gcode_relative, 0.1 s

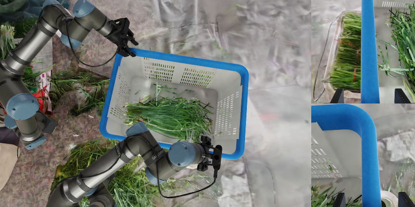R 520 -684 671, 30 -46 -84, -88 -47 -5, 65. L 709 -100 675, 25 -56 -79, -88 -47 6, 64. Camera 398 -472 1537, 17 14 -98, 61 -79 0

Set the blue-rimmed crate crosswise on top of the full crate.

T1 G91 G1 X-5.3 Y8.3 Z15.2 A0.0 B0.0 C0.0 S69.6
T2 G91 G1 X-5.0 Y9.8 Z14.7 A0.0 B0.0 C0.0 S69.9
